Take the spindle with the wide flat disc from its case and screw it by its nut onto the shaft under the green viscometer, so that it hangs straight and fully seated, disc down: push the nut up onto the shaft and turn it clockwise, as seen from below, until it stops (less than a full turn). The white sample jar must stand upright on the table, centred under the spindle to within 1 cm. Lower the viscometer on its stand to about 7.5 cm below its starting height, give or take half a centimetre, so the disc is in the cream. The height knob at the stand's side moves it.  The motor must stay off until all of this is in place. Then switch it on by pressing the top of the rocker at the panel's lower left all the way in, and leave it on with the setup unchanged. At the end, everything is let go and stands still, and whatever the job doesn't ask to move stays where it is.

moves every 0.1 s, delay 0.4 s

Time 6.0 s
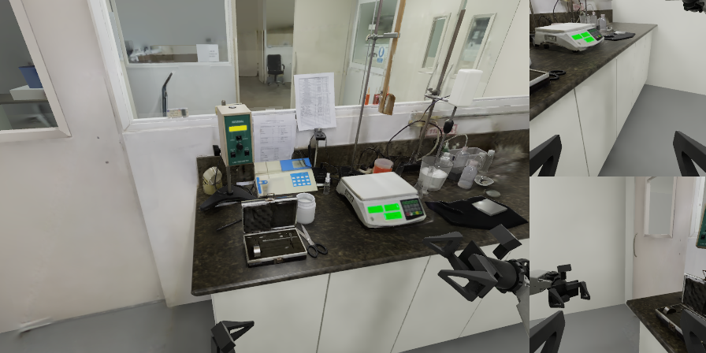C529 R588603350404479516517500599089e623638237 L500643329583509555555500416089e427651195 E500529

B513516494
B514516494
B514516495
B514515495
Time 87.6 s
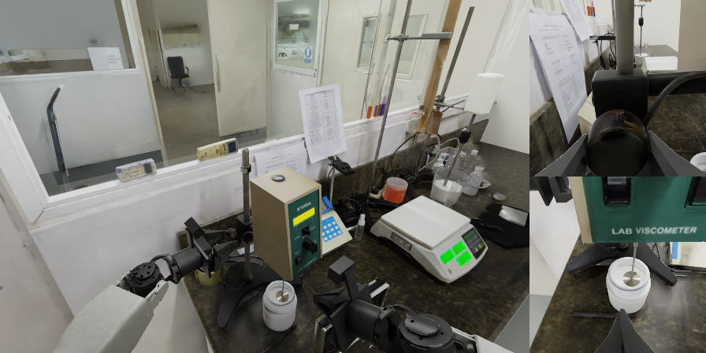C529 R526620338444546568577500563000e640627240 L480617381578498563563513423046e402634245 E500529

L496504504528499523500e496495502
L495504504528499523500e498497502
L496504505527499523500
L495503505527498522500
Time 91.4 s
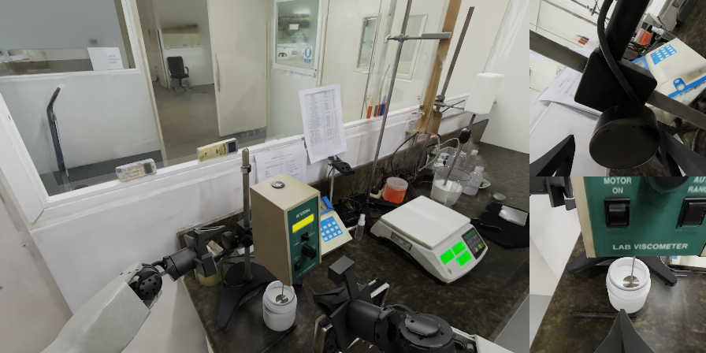C529 R526620338444546568577500563000e640627240 L476622385577501564529588464068e398629248 E500529

L501501499466500473500
L502499499475500478500
L503500499474500477500e518514496
L502500499465500470500
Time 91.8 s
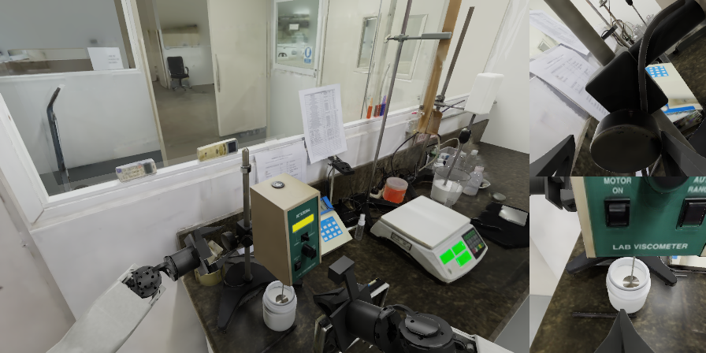C529 R526620338444546568577500563000e640627240 L476621385577500564549563440068e400631248 E500529

L502500499458499464500
L504502499458500466500
L504502498458500465500
L505501499459500465500
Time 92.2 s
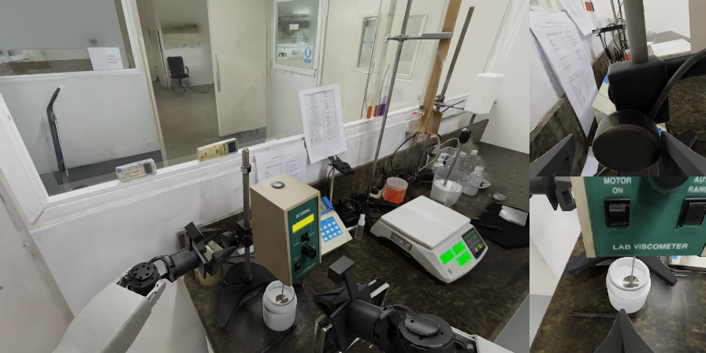C529 R526620338444546568577500563000e640627240 L476621385577500563563511423068e405635247 E500529

L507502498459500464500
L508502497475501478495
L508502497488501489495e521507499
L505502498497501497500
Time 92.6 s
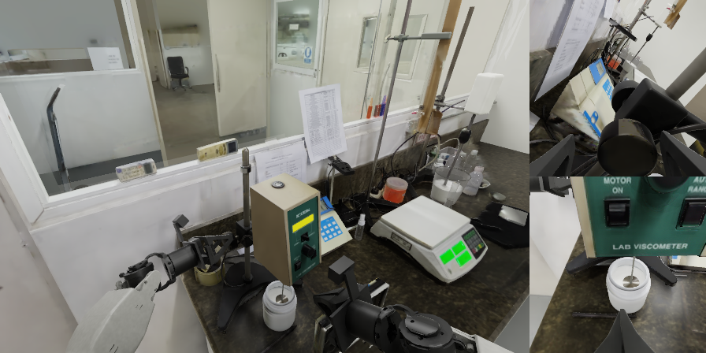C529 R526620338444546568577500563000e640627240 L475620386576500564550438440068e417643246 E500529

L497501501
L496499501
L498499501
L498499501500499500495
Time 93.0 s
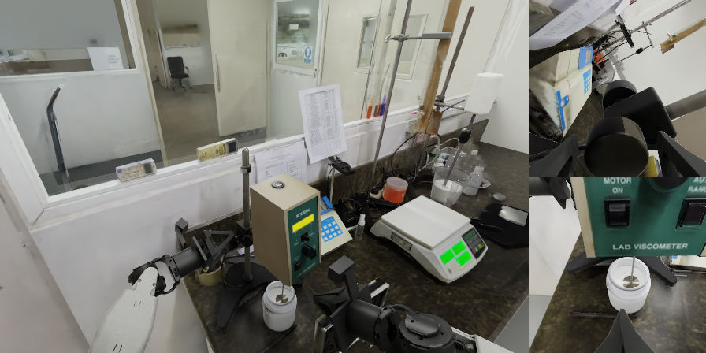C529 R526620338444546568577500563000e640627240 L478621385578499563530412462063e431648245 E500529

L499499501500499500495
L499499501500499500492
L500500500500500500492
L500500500500500500492
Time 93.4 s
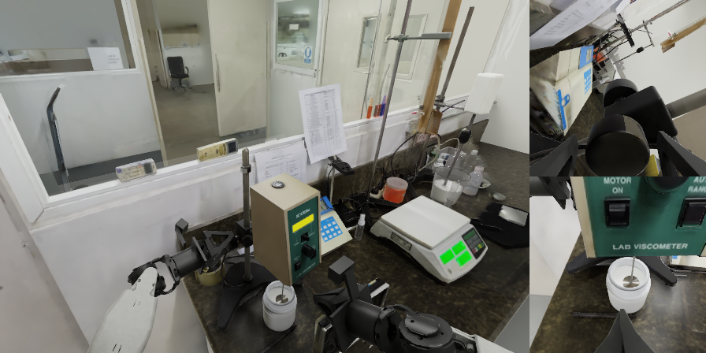C529 R526620338444546568577500563000e640627240 L478621385578499563530413462062e430648245 E500529

L500500500499500500492
L500499500500500500492
L500499500500500500492
L500499500500500500495
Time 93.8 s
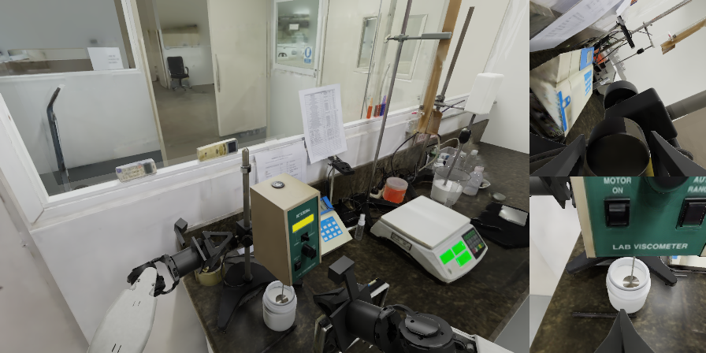C529 R526620338444546568577500563000e640627240 L477621385577499564530413462050e430648245 E500529

L500499500500500500495
L500499500511500509506
L499499500522500518500
L497498501527500523500e455480501
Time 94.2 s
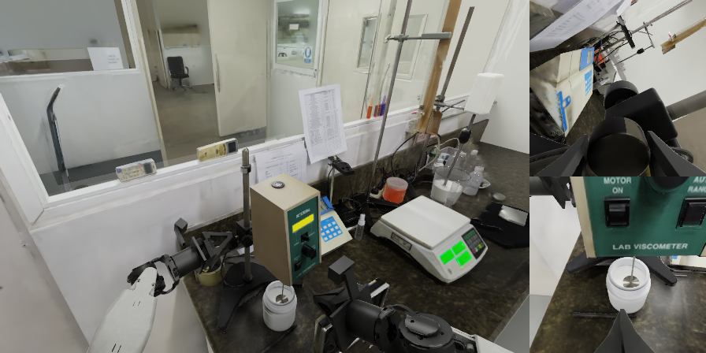C529 R526620338444546568577500563000e640627240 L477621385577499564530413462046e429648245 E500529

L497499500525501523500e461480503
L497500500526500523500
L497499500526500523500
L497497501527500522500
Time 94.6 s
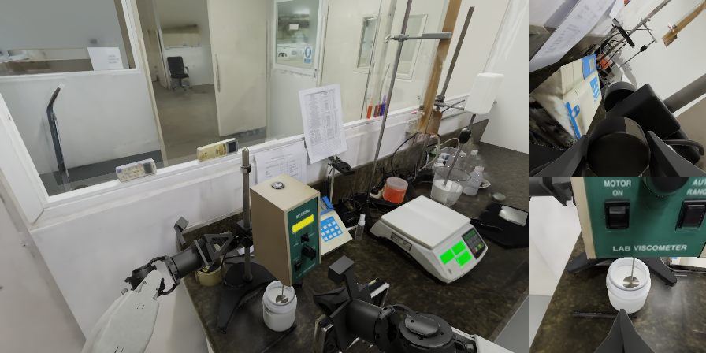C529 R526620338444546568577500563000e640627240 L477621385576498565543428446047e423646245 E500529

L498499501526500523500
L498501500526500523500
L498501500526500523500
L498502500525500523500
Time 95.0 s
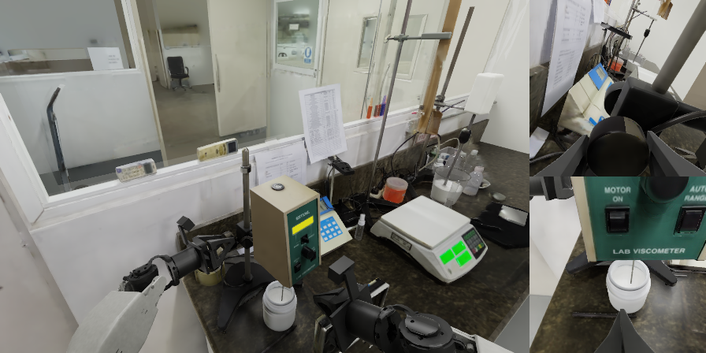C529 R526620338444546568577500563000e640627240 L477621385577498564560469426046e412640245 E500529

L498501500525499523500
L498501500526499523500
L498501500526499522500
L498501501526499522500e494494500
